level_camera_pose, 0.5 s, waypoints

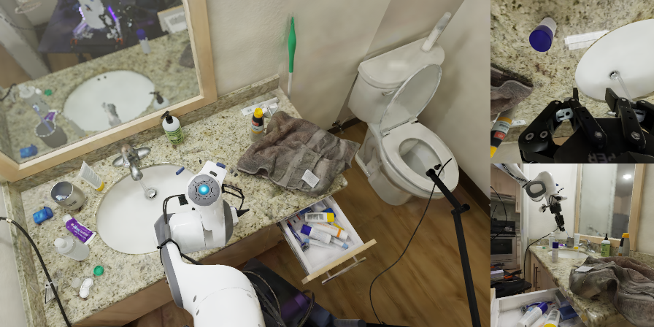R -138 958 369, -15 94 32, -95 -4 -32, 47. Camera 1151, 0 89 45, 100 0 0
R466739342485594532405496468047

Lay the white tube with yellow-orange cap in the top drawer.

R412736350488588547402498479048
